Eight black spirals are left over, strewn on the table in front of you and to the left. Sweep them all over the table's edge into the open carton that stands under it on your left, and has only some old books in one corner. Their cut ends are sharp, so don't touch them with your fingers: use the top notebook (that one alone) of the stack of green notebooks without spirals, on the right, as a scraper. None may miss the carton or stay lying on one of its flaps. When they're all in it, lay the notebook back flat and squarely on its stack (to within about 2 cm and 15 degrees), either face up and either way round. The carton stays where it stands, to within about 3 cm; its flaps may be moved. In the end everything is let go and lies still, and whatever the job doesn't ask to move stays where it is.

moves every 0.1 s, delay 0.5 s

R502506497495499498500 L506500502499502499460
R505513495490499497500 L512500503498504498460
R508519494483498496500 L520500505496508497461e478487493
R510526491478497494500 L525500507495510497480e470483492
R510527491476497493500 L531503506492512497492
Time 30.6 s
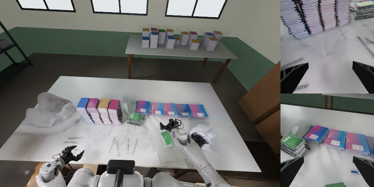C546 R560726386481555581597499524089e603683261 L378759338530559575592504460090e409743234

R509530490478498494500 L536502508492513495500
R505515497487499496500 L523500507496509497500e474486503
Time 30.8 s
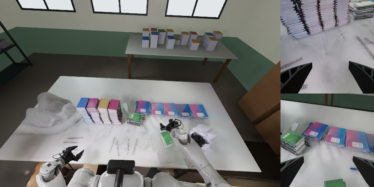C546 R562731383482565573597498525089e603684264 L382759340535559573590501457051e407742233

R507518494482498495500e492452531 L522500508496509497500e470483504
R512525489474497492500e481426549 L531504505492512496500
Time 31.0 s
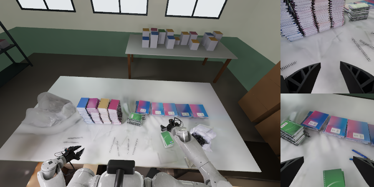C546 R564737380485578560596498528089e603685269 L387759341541561568587497450038e401739233

R524536483466497488500e467412565 L538501508491515495500
R543540478461498483500e451407576 L538499511492515495500e465484528
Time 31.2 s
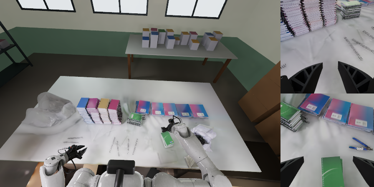C546 R566742379487586550596498529089e602686274 L394759343548562561582491444038e396737234

R554542481467501481500e448427571 L532499511494513496500e467481526
R552541488476502482500e451458561 L527501507494511497500
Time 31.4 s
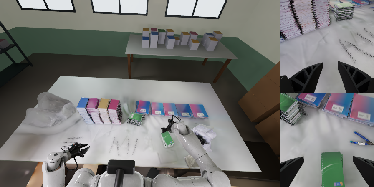C546 R563745379484589544595501532089e602683279 L399759344554563555578487439038e390734236

R527534497490501490500 L520500506495508498500
R504532498497500498500 L516499506497506498500e483487517
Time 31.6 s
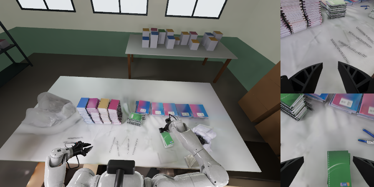C546 R559751377482593533593505536089e599676287 L405760345560564548572481434038e385732239

R502517499 L508499503499503499500e488488508
R500504500e494496505 L501502499
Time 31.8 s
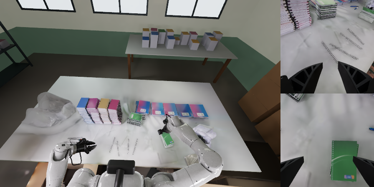C546 R566760373491599509593505536089e591664299 L412759347567564539565476428038e379730245

R500499502e494494504
hold
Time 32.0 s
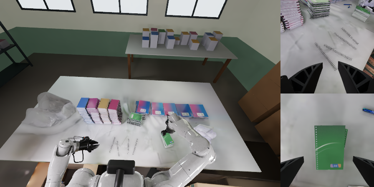C546 R572767372500600501593500536089e585660307 L416759348570564532560472425038e375727249

hold
hold
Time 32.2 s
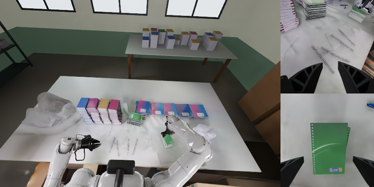C546 R573772371500600500594500535089e583661309 L418759349571563530558471424038e373725251

hold
hold
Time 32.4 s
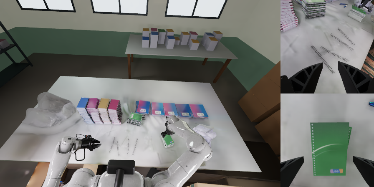C546 R573771372500600500593500535089e583661310 L418759349571564530558470424038e372725251

R501512501
R501523502
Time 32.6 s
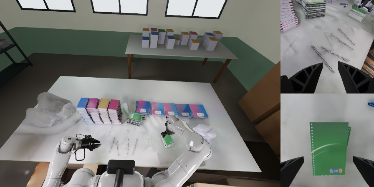C546 R573771372500600500594500535089e582661311 L418759349571564530558470424038e372725251

R501522499
R500514500e488499512
R500511501e487496512
R503511499
R502507498499500500479
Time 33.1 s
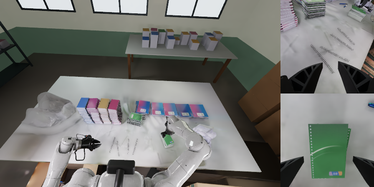C546 R573776372500600500594500535089e582662312 L418759349571564530558470424038e372725251

R500502499500500500479
R500500500500499499488
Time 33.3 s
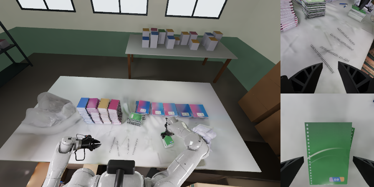C546 R573779372499600501594501535089e580663314 L418759349571564530558470424038e372725251

R499500500500499500488
R499501499500500500488
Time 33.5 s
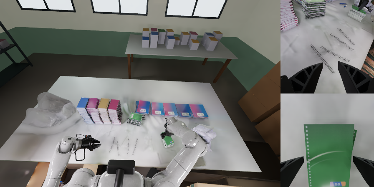C546 R573781373500600500594500535089e578663316 L418759349571564530558470424038e372725251

R500491499
R500480499
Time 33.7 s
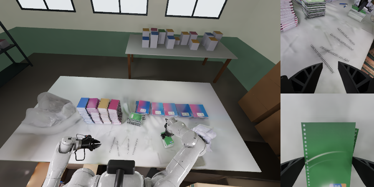C546 R573781372500600500594500535081e578663316 L418759349571564530558470424038e372725251

R500475501e494480496
R500476500e491479497
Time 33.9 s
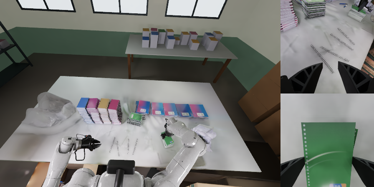C546 R573781372500600500593500536081e578663316 L418759349571564530558470424038e372725251

R501485500
R501495500
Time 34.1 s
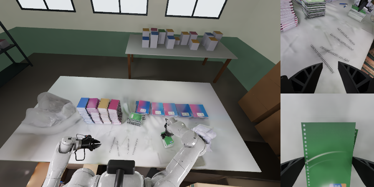C546 R573779372500600500593500536081e578661315 L418759349571564530558470424038e372725251

hold
hold
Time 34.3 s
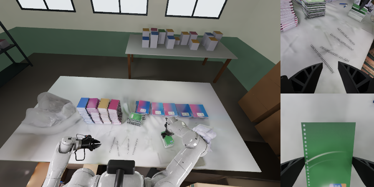C546 R573774372500600500594500535081e577658314 L418759349571564530558470424038e372725251

hold
R488498499500503503490 L507498502498499499500
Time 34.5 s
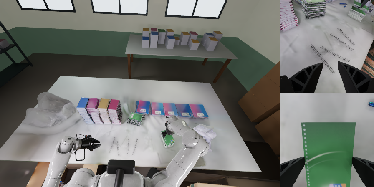C546 R573772373500600501594500535081e576656314 L418759349571564530558470424038e372725251

R476496499500506506490 L515496504496499498500
R459493500501511511490 L526492508494499498500
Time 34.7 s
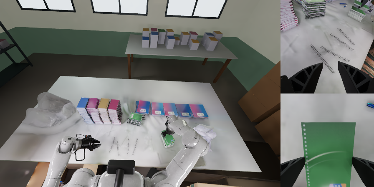C546 R573772372500600500594500535081e576655314 L418759349571564530558470424038e372725251

R448491500502515514490e498491496 L533489511492497498500e495501523
R442489499502516516490e498490496 L541486513491497497500e484485529
R442489498502516515490 L544487513490498497500
R440489498502517516490 L542489511489498498500
